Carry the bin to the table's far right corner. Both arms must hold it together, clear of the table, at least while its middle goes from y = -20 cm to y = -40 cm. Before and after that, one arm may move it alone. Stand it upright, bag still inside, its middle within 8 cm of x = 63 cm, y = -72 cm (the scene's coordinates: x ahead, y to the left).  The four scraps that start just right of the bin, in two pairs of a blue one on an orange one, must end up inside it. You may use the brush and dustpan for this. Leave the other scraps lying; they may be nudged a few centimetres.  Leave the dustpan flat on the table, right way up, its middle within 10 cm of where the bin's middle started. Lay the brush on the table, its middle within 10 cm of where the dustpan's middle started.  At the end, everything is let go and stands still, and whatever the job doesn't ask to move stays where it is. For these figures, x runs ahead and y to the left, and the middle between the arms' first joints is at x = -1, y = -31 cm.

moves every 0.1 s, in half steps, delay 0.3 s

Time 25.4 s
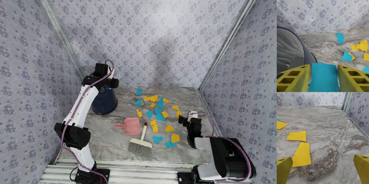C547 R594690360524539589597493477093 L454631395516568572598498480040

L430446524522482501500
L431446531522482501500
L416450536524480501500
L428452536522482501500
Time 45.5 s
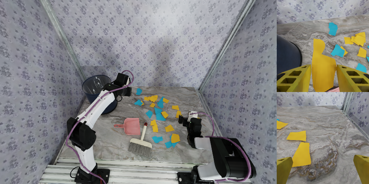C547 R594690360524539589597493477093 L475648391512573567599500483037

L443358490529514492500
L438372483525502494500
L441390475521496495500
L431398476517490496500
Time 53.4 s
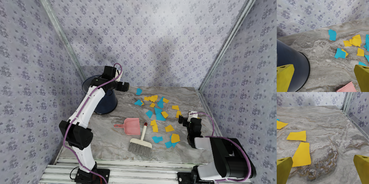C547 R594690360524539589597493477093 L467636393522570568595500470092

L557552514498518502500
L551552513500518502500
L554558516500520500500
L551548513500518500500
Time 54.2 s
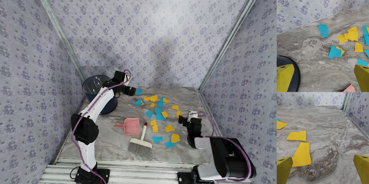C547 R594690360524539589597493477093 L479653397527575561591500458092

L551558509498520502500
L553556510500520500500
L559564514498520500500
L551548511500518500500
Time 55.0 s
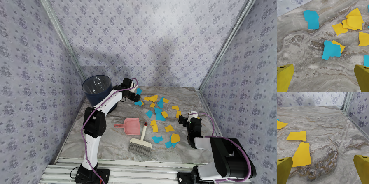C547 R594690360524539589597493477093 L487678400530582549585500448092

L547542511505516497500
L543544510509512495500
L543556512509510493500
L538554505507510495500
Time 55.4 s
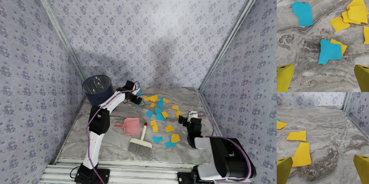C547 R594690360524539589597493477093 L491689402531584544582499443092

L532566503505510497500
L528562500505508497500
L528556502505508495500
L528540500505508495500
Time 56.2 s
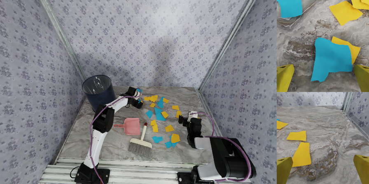C547 R594690360524539589597493477093 L494706405532584545581500442092

L527528480496512497500
L525530477496512497500
L523520483498508498500
L518512488500506498500
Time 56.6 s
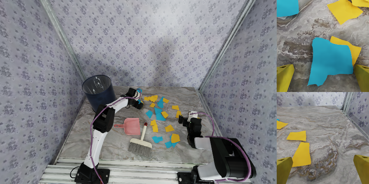C547 R594690360524539589597493477093 L494707405534583545580500440092

L516512488
L516512486
L516514486
L516514486
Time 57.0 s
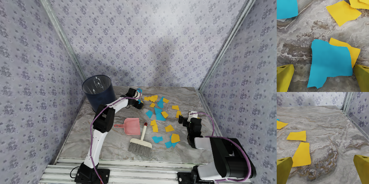C547 R594690360524539589597493477093 L495707405535582546580500440092

L516512486
L516512486
L516514486
L516512486
L516512486
L516512486
L516512486
L516514486
L516512486
L512512486
L508512487
L506514487
L506514487
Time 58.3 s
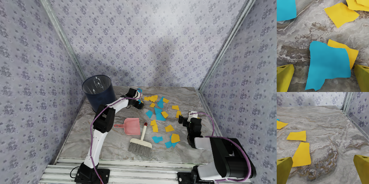C547 R594690360524539589597493477093 L496707405536581546579500439092

L506512489
L506512487
L506514487496502501500
L506514487496502501500
L506512487
L506512487496502501500
L506514487496502501500
L506512487496502501500
L506514487496502501495
L506512487496502501495
L504514486496502501492
L504514488494502501492
L504512488494502501492
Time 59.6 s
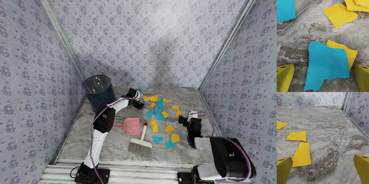C547 R594690360524539589597493477093 L496707405536581546579500439089

L502514488493502503492
L502512488493502503492
L502512488493502503492
L502514488493502503492
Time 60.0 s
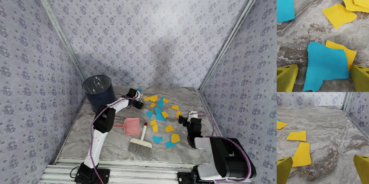C547 R594690360524539589597493477093 L497707405536581546579500439078

L502512488493502503492
L502512488493502503492
L502512488493502503492
L500514488493502503492
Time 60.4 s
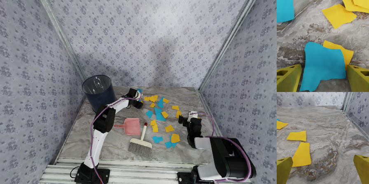C547 R594690360524539589597493477093 L497707405536581546579500439065

L500512488493502503492
L500512488493502503495
L500512488493502503506
L500512488493502503500
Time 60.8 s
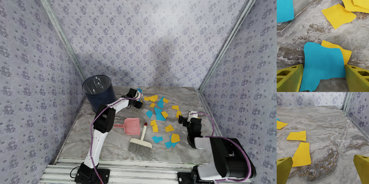C547 R594690360524539589597493477093 L497707405537581546579500439062

L500512488493502503500
L500512488493502503500
L500512488493502503500
L501512490
L501510492
L501510492
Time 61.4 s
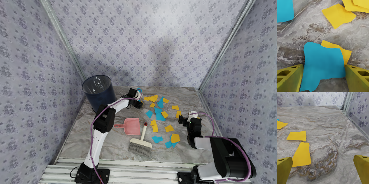C547 R594690360524539589597493477093 L497707405536581546579500438062

L501510492
L501510492
L501510492
L501510494
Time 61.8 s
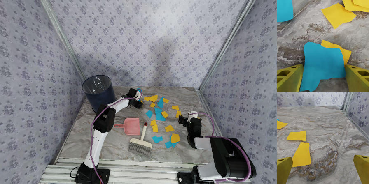C547 R594690360524539589597493477093 L497707405536581546579500438062

L501510494
L501510494
L501508494
L501510494
L501510494
L501510494
L501510494
L501510494
L501510494
L501508494
L499482492
L499456492
L494412487
L486370488502498498500
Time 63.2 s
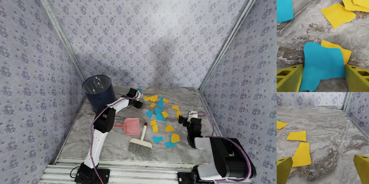C547 R594690360524539589597493477093 L497707405536581545579500438062

L473328492511492493500
L477334503518490490500
L485340520526490488500
L491362533530490486500
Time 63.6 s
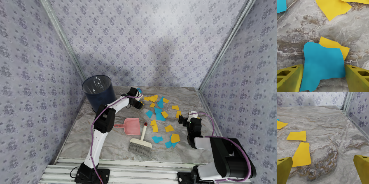C547 R594690360524539589597493477093 L496706400533587537578497437062

L480340529533484484500
L479350531533484484500
L481352532533486484500
L470322528537480483500
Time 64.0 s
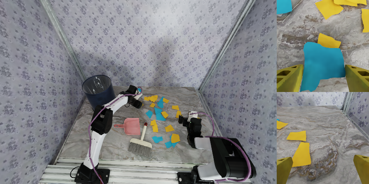C547 R594690360524539589597493477093 L495699397533587536578497437062

L468346526533482484500
L472362526530482486500
L458334524535478485500
L458354526532478486500
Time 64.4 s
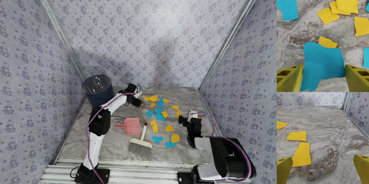C547 R594690360524539589597493477093 L494690396534586539579497438062

L460362527532480488500
L450332525536476485500
L452352523534476487500
L456362524532478488500
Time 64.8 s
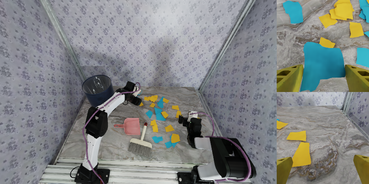C547 R594690360524539589597493477093 L493682395535583543580497441062

L447334521536474487500
L450352521532476486500
L454360524532478486500
L445326520538474485500
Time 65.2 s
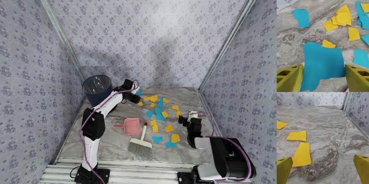C547 R594690360524539589597493477093 L491675394534582546582498443062

L450340521536476485500
L456348522536478487500
L464360527536482487500
L452330521540478486500
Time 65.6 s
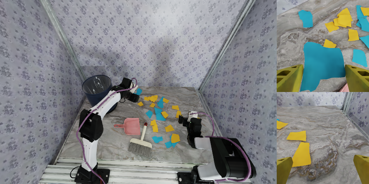C547 R594690360524539589597493477093 L488670393533581548584497446062

L452332521540478486500
L456334524541478484500
L462346525540480486500
L449320519543476484500
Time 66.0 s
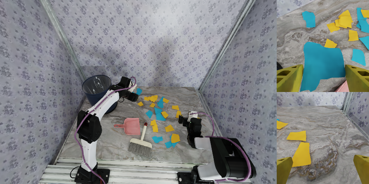C547 R594690360524539589597493477093 L486666392532581549585498448062

L449332517540478486500
L453334519541478484500
L459350518538482485500
L446322512541476484500
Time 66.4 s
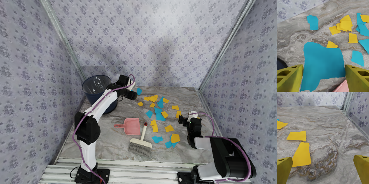C547 R594690360524539589597493477093 L484659392531579553587498451062

L448332513541476484500
L450338513541478484500
L458356512538482485500
L430336508540474486500
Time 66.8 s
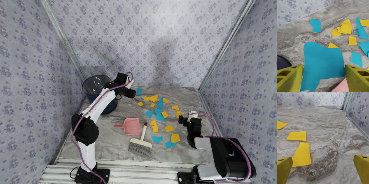C547 R594690360524539589597493477093 L482654392531577555588498453062

L432344510538476485500
L436344511540476486500
L452354509540480486500
L433332503542476486500
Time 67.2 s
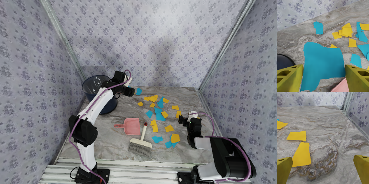C547 R594690360524539589597493477093 L478649392530576558590498457062

L435340503542476486500
L439344503542478486500
L451356503540480488500
L433362503536476489500
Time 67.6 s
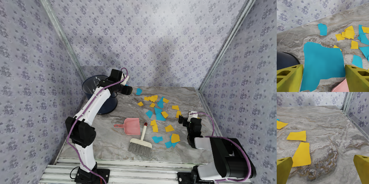C547 R594690360524539589597493477093 L475645392529574561591498459062

L435372505534476489500
L411364503534470491500
L425366501534472491500
L439366499536476491500
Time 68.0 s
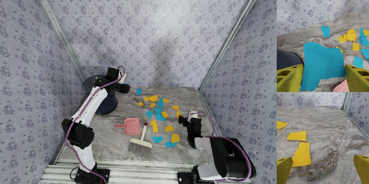C547 R594690360524539589597493477093 L470641392526573563593498463062

L428364498535474493500
L434370497533476493500
L437370499536478491500
L447376501536480491500
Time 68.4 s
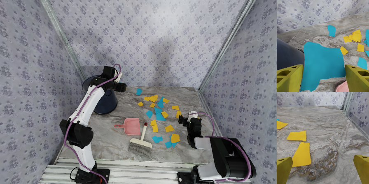C547 R594690360524539589597493477093 L465639392523574564595498468062

L428384498533476493500
L399382500533468495500
L405380501535470495500
L399378498535468495500
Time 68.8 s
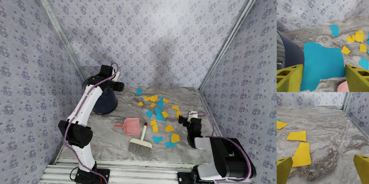C547 R594690360524539589597493477093 L461638392520574564596498471062

L428376494537476495500
L438376493537478495500
L421378499537474495500
L400380504537470497500
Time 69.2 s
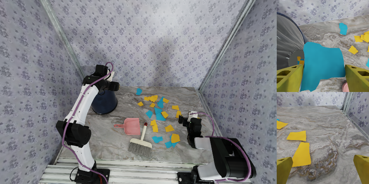C547 R594690360524539589597493477093 L450639393514576563598499480062

L408380505539472497500
L402384506539470497500
L427390504536476499500
L419404517536474499500
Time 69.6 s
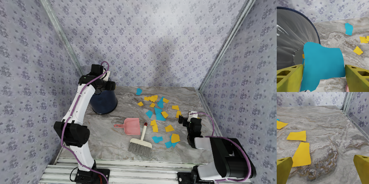C547 R594690360524539589597493477093 L443638393510576564599499486062

L411414526536472499500
L410424534536472501500
L418430539534474501500
L434442539530478500500
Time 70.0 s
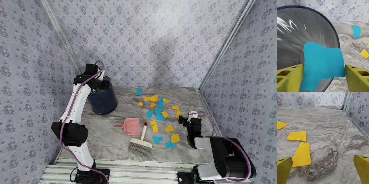C547 R594690360524539589597493477093 L434637394505576565600499493062

L446452537528480502500
L453448534528482502500
L457438530530482502500
L456438528530482502500
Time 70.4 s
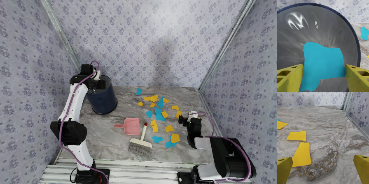C547 R594690360524539589597493477093 L427641396502577563600499499062

L454442528528482502500
L454444528528482502500
L454446528528480502500
L456442528528482502500
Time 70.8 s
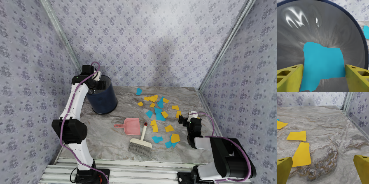C547 R594690360524539589597493477093 L427643397502578562600499499062

L458438526528482504500
L458436524530482504500
L460432523530484504500
L462430523530484502500
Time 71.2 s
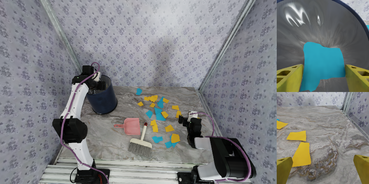C547 R594690360524539589597493477093 L426644397501579561600498500062

L462430523530484502500
L462430523530484502500
L462430523530484502500
L462430523530484504500
L467432521530486504500
L477434519528492504500
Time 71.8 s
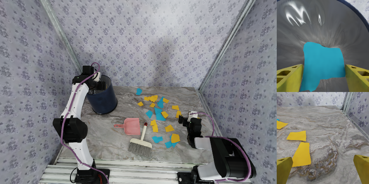C547 R594690360524539589597493477093 L425645398500579561600498502061

L486438516526494502500
L488440514524496501500
L488440512524496501500
L488440512524496501500
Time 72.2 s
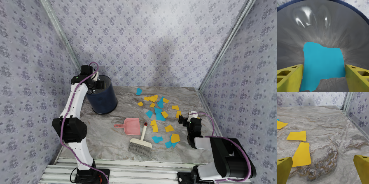C547 R594690360524539589597493477093 L422644399497578563600499505061

L488440512524496501500
L488442512524496501500
L488442510522496501500
L488442510522496503500
L488442510522496503500
L488442510522496501500
L488442510522496501500
L488442510522496503500
L490442511522496503500
L488442510522496501500
L490442511522496501500
L490442511522496501519
L490442511522496501519
L490442511522496501512
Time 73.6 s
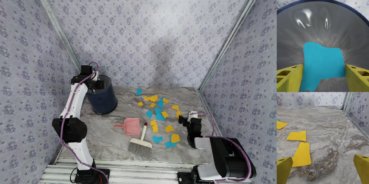C547 R594690360524539589597493477093 L422644399497577564600499506061

L490442511522496503500
L491444509522496503500
L491448505518496503500
L509426491522502501500
